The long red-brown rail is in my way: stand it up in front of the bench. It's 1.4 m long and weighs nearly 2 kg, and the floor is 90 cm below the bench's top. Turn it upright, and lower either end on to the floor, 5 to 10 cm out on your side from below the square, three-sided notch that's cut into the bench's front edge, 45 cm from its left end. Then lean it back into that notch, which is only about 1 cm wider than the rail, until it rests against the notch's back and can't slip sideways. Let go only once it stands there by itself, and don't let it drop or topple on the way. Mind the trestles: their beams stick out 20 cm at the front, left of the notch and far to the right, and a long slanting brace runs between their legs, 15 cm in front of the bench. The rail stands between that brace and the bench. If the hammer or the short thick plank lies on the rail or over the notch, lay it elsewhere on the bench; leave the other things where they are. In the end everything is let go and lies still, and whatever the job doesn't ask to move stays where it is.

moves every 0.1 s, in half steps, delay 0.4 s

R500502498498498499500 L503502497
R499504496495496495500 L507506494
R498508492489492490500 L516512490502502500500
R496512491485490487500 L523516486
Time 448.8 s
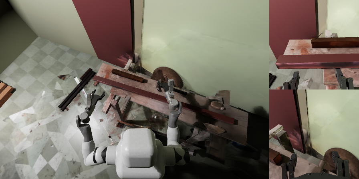C566 R560741385485526595599500516073e573767255 L422743361525527593597501474073e413762230

R497514486481486482500 L532524478501502498500
R496518482476482479500 L537528475503502497500
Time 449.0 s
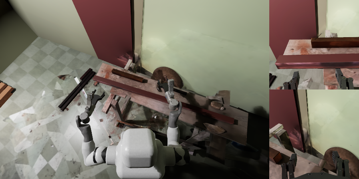C566 R560741385484527595599499517073e574767255 L423743361525527593597501474073e413762229

R500520482474482475500 L544536471503504497500
R498520482473480474500 L550538468503504497500
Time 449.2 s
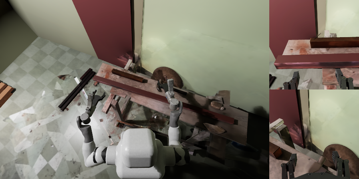C566 R559743384482533593598496520073e578766256 L424744360525526593596501474073e414763227

R508526482470482468500e670342542 L553540463503504497500
R511532479467480465500e641326549 L553540463503504497500
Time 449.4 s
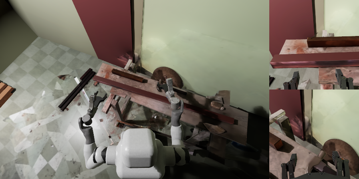C566 R558745382479542588596492526073e584763259 L427746358526525593596501473073e417763224

R521534476465480463500e607320551 L553542463503504497500
R529526483469484464500e565336548 L553540465503504497500
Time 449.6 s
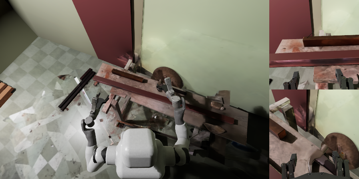C566 R557747380475550583593489535073e596757262 L432749355528522593596501472073e420763218

R518516490474484469500 L553540465503504497500
R509514487475482471500 L551540465503504497500
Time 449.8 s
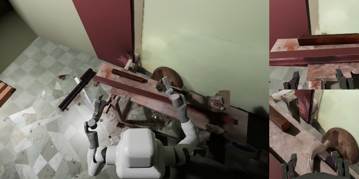C566 R554750378473560575589486543073e609744266 L437753351529520593595501470073e424762213

R507516486473480472500 L551542463503504495500
R509514487475480471500 L551542463503504495500
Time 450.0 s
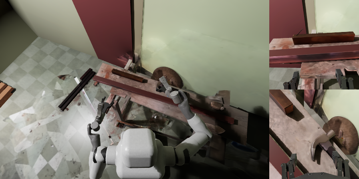C566 R555754374476573564583482552073e619727272 L443757348530518593595501469073e427761207

R507512488475482473500 L551544463503504495500
R505514488475482473500 L551542465503504497500
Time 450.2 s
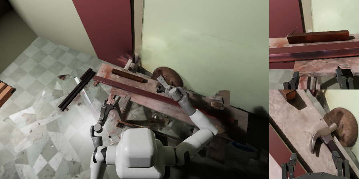C566 R556757372479582554577480560073e621713277 L448760345532516593595501467073e430759202

R505516488475482471500 L546540468501504498500
R503518485473482474500 L540536470501504496500e498482482
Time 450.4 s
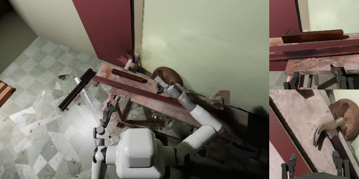C566 R556760369484589543570480568073e619701282 L453763341534514593594501466073e432757198

R503520485473480474500 L531528476e492486485
R503520485473480474500e403428544 L528526479500502500500
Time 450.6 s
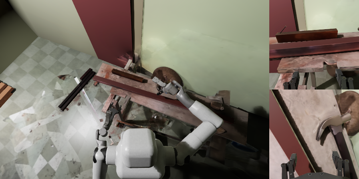C566 R556762367489594533563481575073e615692287 L458767338535511593593501464073e434755195

R503520485473482474500e397440541 L520516487
R510516489475482473500 L512514491
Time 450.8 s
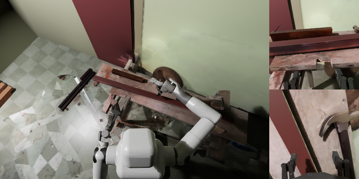C566 R555765365496597522556484581073e609684292 L463770335537510593593500463073e436753193

R506516490480486478500 L505506495
R502514493486488483500 L501504498e486498501
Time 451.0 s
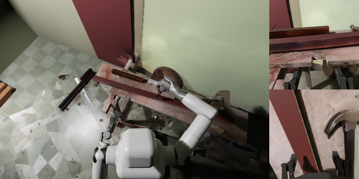C566 R555767363503599511548489587073e600678296 L466773332537509592593500463073e435752191

R501510496489492488500 Le484498502
R503508497492494492500
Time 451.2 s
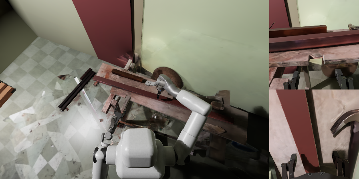C566 R555770361512599501541494591073e590672300 L468774331538509592593500462073e435751191

R502504500497498497500
hold
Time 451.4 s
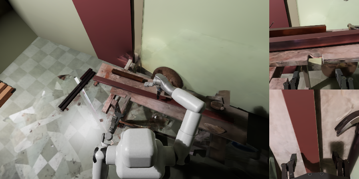C566 R555771359519598495536497593073e583671303 L468775331537509592593500462073e435751191

hold
hold
